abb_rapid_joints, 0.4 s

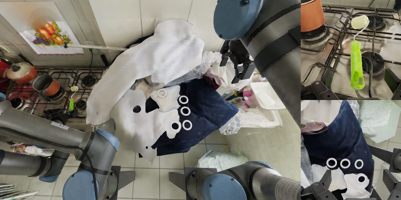R joints -74 -79 -95 -105 87 95, 391 -280 506, -12 -10 -99, -98 -16 14, 88. L joints -13 -146 -140 47 42 50, 419 574 81, 80 16 -58, 20 -98 0, 88. Camera 68 -1 901, 47 2 -88, 2 -100 -1
T_ROB_R: MoveAbsJ [-74.0,-78.5,-95.3,-104.5,86.8,95.5], vmax, fine, tool0;
T_ROB_R: g_MoveTo 87.6;
T_ROB_L: MoveAbsJ [-13.3,-145.7,-139.7,46.6,42.2,49.8], vmax, fine, tool0;
T_ROB_L: g_MoveTo 87.6;

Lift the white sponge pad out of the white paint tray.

T_ROB_R: g_MoveTo 87.3;
T_ROB_L: MoveAbsJ [-11.9,-140.1,-142.6,42.5,41.4,51.7], vmax, fine, tool0;
